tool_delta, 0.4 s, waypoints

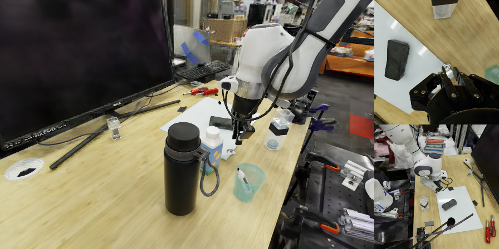R 190 385 505, 2 100 1, 13 1 -99, 26. Camera 448, 3 55 83, 100 -5 0

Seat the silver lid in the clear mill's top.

R489500497499498503501
